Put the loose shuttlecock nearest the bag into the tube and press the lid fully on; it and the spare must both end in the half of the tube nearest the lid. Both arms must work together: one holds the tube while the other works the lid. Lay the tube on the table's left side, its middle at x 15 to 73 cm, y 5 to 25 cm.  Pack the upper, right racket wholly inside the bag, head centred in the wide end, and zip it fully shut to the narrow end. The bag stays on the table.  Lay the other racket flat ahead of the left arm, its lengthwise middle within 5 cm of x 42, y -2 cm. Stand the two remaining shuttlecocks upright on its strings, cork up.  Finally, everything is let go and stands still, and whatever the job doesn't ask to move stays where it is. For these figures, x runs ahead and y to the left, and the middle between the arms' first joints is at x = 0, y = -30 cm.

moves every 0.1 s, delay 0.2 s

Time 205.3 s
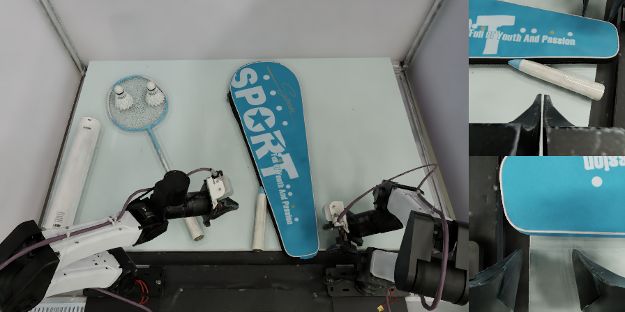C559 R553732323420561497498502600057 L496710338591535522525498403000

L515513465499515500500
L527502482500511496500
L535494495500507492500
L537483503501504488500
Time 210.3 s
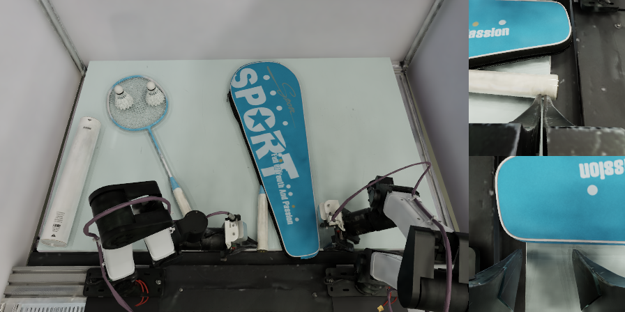C559 R551732324422563498498500600057 L509729319597525503504498400000

R494502499 L508500508
R494502502 L507500511
R495502504 L506501513
R495501507 L507501514
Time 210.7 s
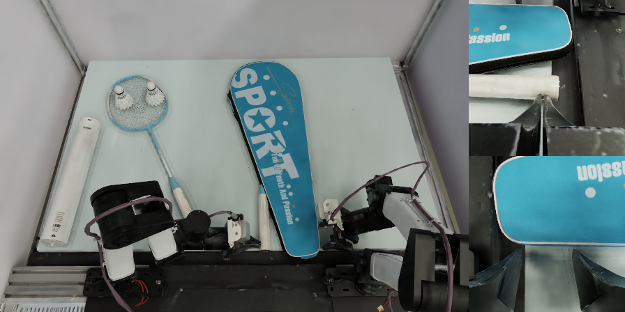C559 R551732324422563498499501600057 L510729320597524503504498400000

R496499510 L506501514
R496498510 L506500509
R496498510 L506500508
R496499509 L506500507
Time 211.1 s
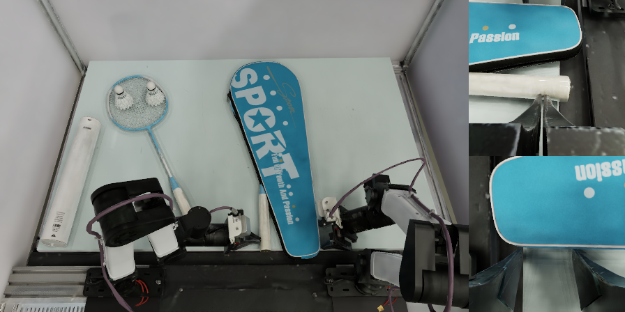C559 R551733325422563497499503600057 L510729323597524505506497400000

R496501508 L507499507
R497502507 L506500506
R498503505 L506500504
R499503503 L506500503
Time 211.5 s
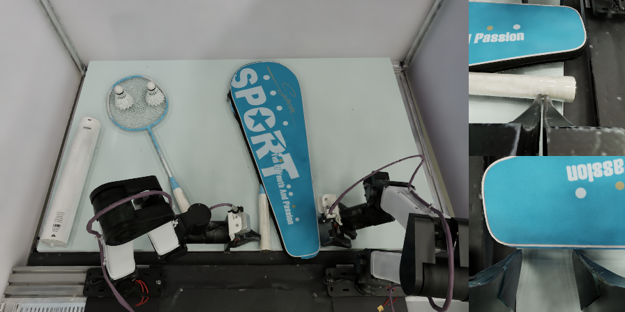C559 R550733327422562497499503600057 L510729324597524505506497400000

R499503502 L506500503
R500503502 L506500504
R500504501 L505500504
R500503501 L504499503
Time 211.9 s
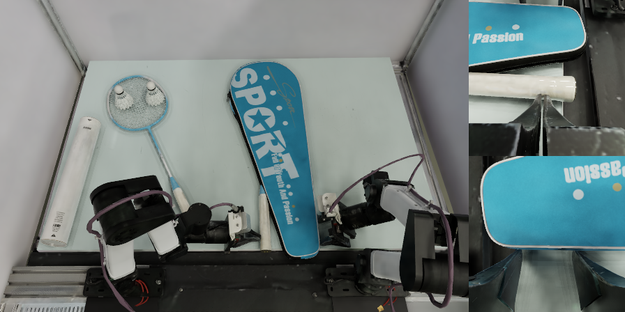C559 R550733327421561497499504600057 L511729324597525504505496400000

R500503501 L502499502
R500504501 L501499501
R500504501
R500503501
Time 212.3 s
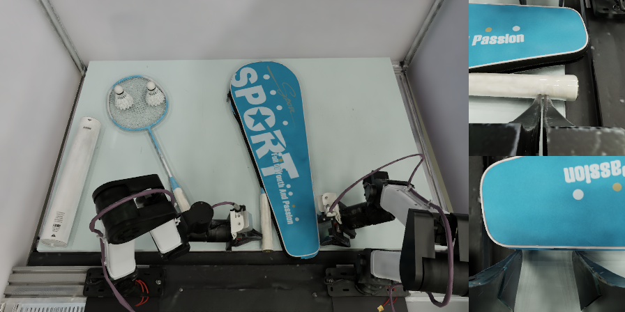C559 R550733328420560497499504600057 L512729325597525504505497400000

R501503500
R501503500
R501503500
R501503500
R501503500
R501503500
R501503500 L498499499500499498500
R501503500 L496500498
R501503500 L495500494
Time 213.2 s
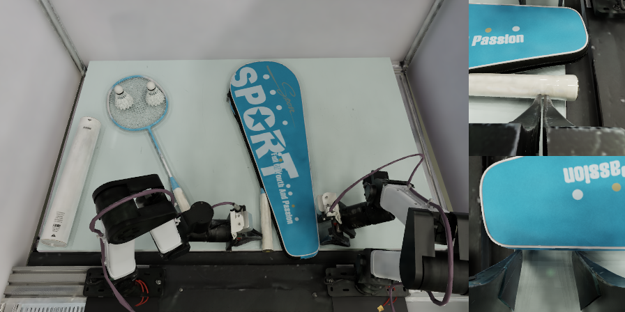C559 R550733328420560497499504600056 L512730325597525504505497400000

R501503500 L495498490
R501503500 L496499491
R501503500 L497499491
R496504497501498501500 L501498492499501499500
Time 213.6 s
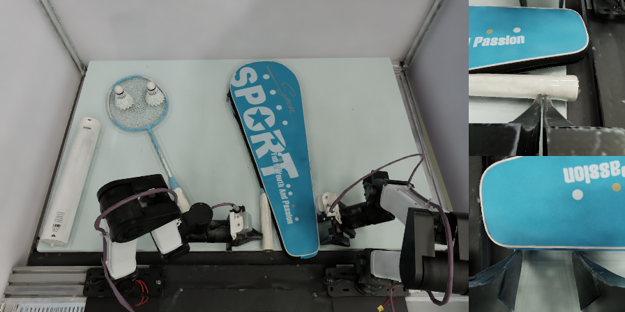C559 R550733328420560497499504600056 L512729325597523505505498400000

R492505494500497504500 L505496492
R489505492500497506500 L509494492500503497500
R486505490500497508500 L513492492500503497500
R483504488500496509500 L517490492500504496500
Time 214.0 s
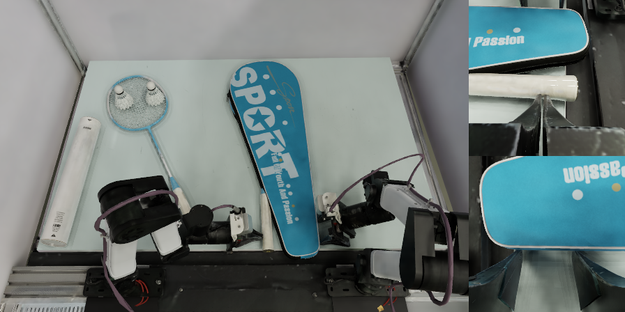C559 R550733328420560497499503600056 L512729325597523506507499400000

R481504485499496511500 L520487493500504495500
R500500500500500500500 L500500500500500500500
R500500500500500500500 L500500500
R504498504
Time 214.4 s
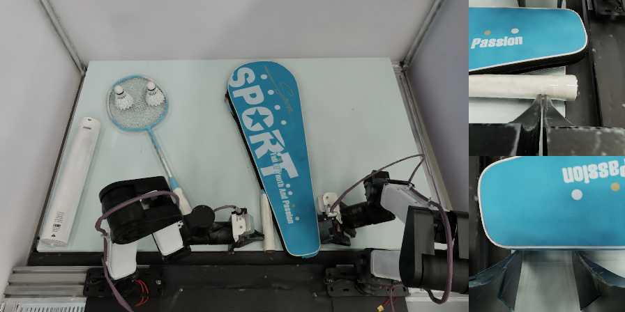C559 R550733329420560498499502600056 L513730325597524506506499400000

R503500502
R503499501
R502500501
R502500501
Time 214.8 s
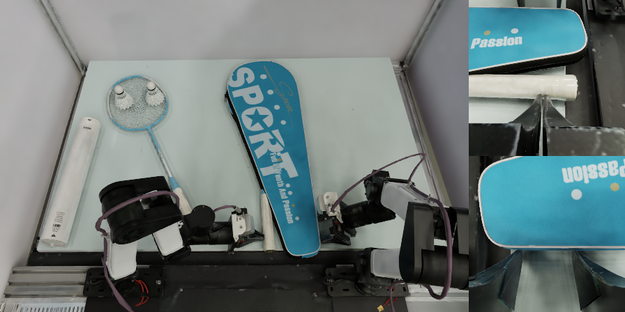C559 R550733329420559497498502600056 L513730325597524506506499400000

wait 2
R500502499499498500500 L501499500
R498504497498496500500 L503498501
R496504496498496501500 L505497503501499499500
R495505493498497501500 L507496504
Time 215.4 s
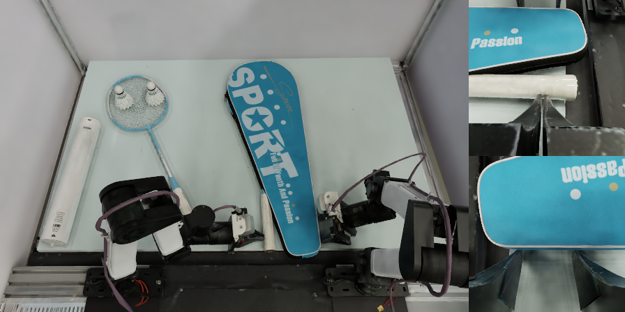C559 R550733329419559497498502600056 L513730325597523506506499400000

R493506491499497502500 L510493507502498498500
R491507489498496503500 L512491509503497497500
R488508485498496505500 L517488512504497495500
R485509482497495507500 L521485516505496494500
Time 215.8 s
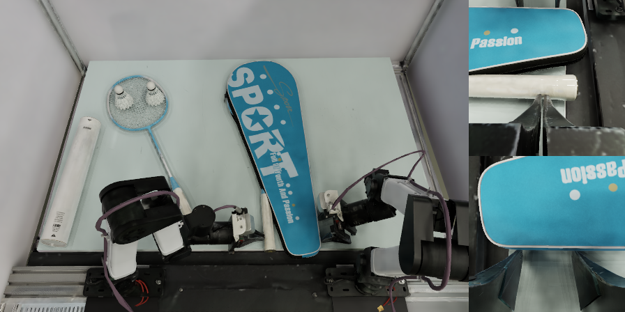C559 R550733329419559496497503600056 L513730325597524506507499400000

R482509480498495508500 L525481519506494493500
R479509476497494510500 L529477523508493492500
R500500500500500500500 L500500500500500500500
R500500500500500500500 L500500500500500500500
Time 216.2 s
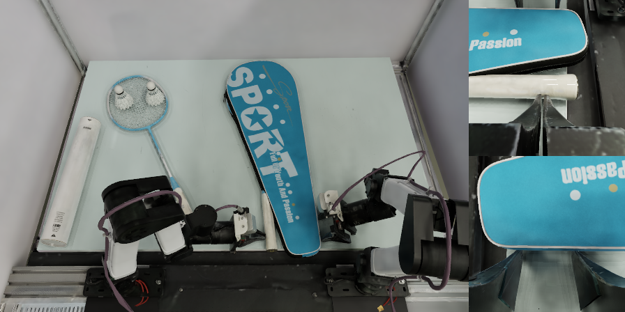C559 R551733330419559496497501600056 L515730326597524507507500400000

R502498503
R502499502
R502499502
hold
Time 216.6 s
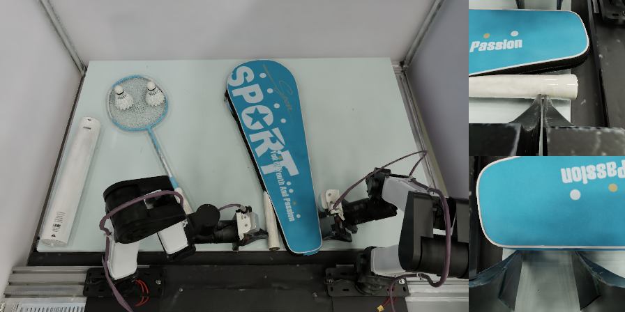C559 R551733331419559497497501600056 L516730326597523508508500400000

hold
hold
R501498499 L498500500
R502497498499499499500 L496500500
R503496497499498498500 L493499499
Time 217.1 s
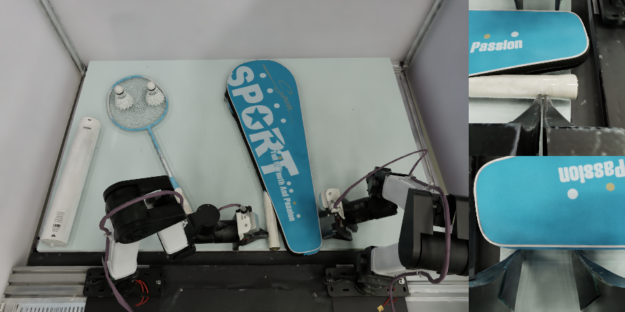C559 R552733332419559497496500600056 L516730326597523508508500400000

R504495494498498497500 L490499497
R503496491497498496500 L489498494498499501500
R502497489497499496500 L488497491498499502500
R501497490498499497500 L491495493
